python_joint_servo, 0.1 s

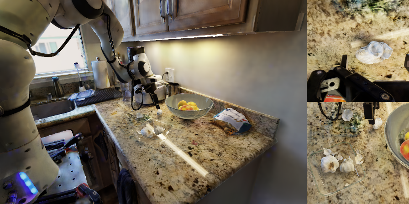R joints 36 47 -12 -98 -11 148 59, 635 247 63, 16 -22 -96, 39 91 -14, 88. Camera 123 -492 464, 51 77 -37, 82 -57 -5
arm.servo_j([0.623, 0.822, -0.212, -1.703, -0.197, 2.587, 1.034])
arm.gripper.move(0.088)

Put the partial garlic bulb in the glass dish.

arm.servo_j([0.600, 0.891, -0.205, -1.659, -0.194, 2.638, 1.016])
